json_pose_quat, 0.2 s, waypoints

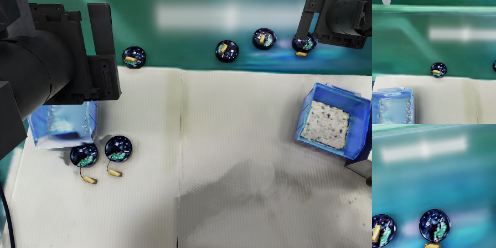R 526 -216 78, 67 -13 -73, -19 -98 0, 74. L 340 207 227, 75 2 -67, 3 -100 0, 74. Camera 156 68 537, 35 0 -94, 0 -100 0
{"right": {"position": [0.526, -0.216, 0.078], "rotation": [0.036, 0.926, -0.089, 0.366], "gripper": 0.074}, "left": {"position": [0.340, 0.207, 0.227], "rotation": [0.005, -0.913, -0.012, -0.409], "gripper": 0.074}}

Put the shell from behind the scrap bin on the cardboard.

{"right": {"position": [0.555, -0.221, 0.067], "rotation": [0.032, 0.921, -0.086, 0.380]}}
